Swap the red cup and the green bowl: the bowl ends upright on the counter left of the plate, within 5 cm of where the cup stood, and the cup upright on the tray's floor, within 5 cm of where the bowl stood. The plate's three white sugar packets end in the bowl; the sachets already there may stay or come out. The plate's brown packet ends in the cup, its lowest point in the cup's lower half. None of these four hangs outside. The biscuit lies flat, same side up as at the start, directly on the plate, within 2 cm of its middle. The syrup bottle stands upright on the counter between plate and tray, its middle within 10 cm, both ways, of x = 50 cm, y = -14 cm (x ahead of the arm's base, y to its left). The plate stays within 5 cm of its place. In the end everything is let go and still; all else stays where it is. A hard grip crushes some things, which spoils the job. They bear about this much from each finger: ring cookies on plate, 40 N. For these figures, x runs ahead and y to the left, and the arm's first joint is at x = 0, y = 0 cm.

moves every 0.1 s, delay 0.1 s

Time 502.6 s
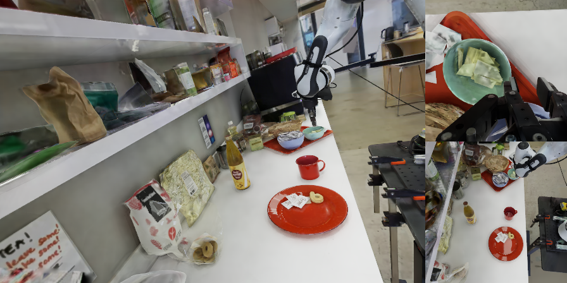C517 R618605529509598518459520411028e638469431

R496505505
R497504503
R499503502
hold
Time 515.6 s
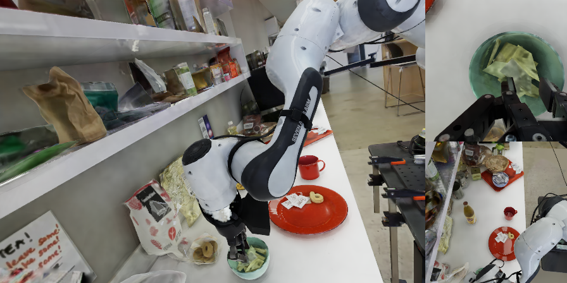C517 R490617363505598518478519404035e588493379

R581487559493470499500
R582487558494469499506
R582487557494469499500
R580489555494469500514
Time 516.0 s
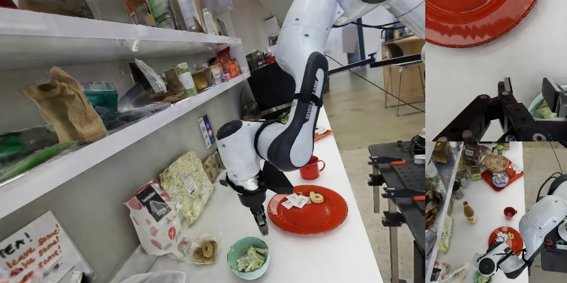C517 R510618385502599513509513401044e599478391

R578491554494469501510
R575494553495470501508
R572496552495471501500
R563499544496473501500
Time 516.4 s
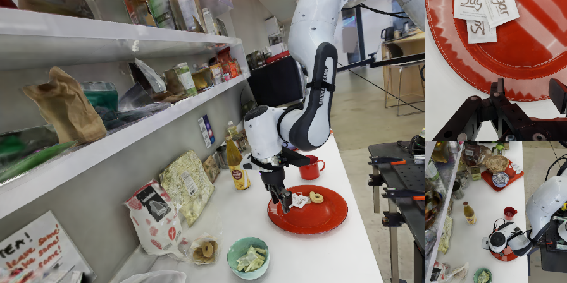C517 R530619403501600508536507407054e608471401

R554501537496475502500
R541501525497479502500
R531500516497483502500
R519496506498488502500
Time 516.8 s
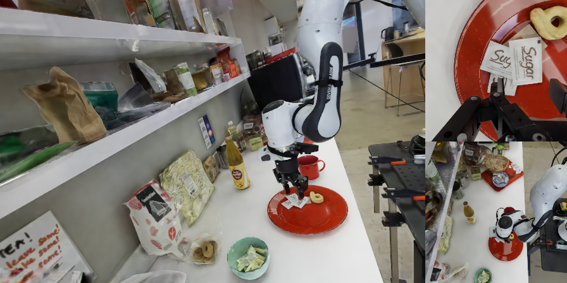C517 R544623415500600505553504415054e614469407

R510492499499492502500
R505490495499494503500
R503490494500495503500
R504490496500496502500
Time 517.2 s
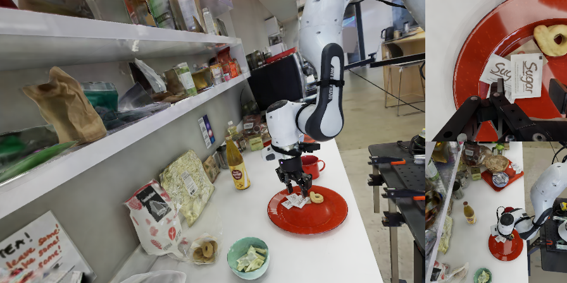C517 R545624415499600504556503418054e615468408

R504490497500497502500
R504490498500497502500
R504492500
R503495501
